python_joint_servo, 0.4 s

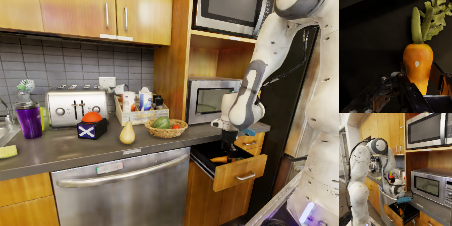R joints -13 14 -4 -157 -22 169 -52, 363 -94 55, -4 -6 -100, -84 54 0, 40. Camera -36 607 500, 76 -59 -28, -60 -80 4
arm.servo_j([-0.220, 0.247, -0.065, -2.736, -0.384, 2.951, -0.914])
arm.gripper.move(0.040)

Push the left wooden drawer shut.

arm.servo_j([-0.240, 0.194, -0.039, -2.750, -0.357, 2.913, -0.939])
arm.gripper.move(0.048)
